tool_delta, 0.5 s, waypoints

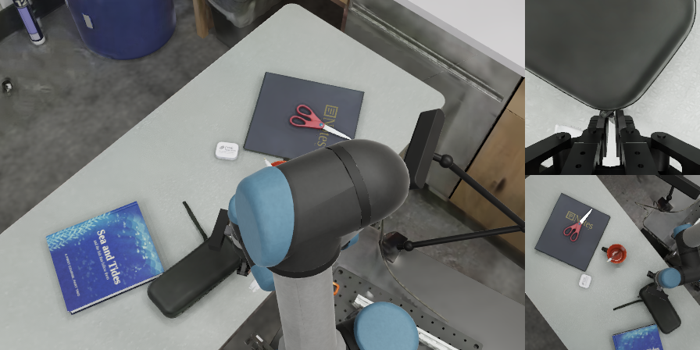R -27 1270 509, 0 100 1, 26 -1 97, 7. Camera 1304, 0 86 51, 100 0 0

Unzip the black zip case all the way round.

R503492501500501508493
